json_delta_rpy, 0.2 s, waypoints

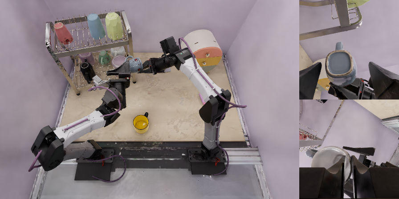R 358 55 303, 13 76 -64, -85 -24 -46, 11. L 342 123 340, 99 10 13, -11 -16 98, 88. Camera -169 15 954, 49 -1 -87, 0 -100 1

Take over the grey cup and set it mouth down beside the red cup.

{"right": {"grip": 0.00}, "left": {"position": {"x": 14.5, "y": -6.2, "z": -6.1}, "rotation": {"roll": -0.2, "pitch": 0.5, "yaw": -2.0}, "grip": 1.00}}
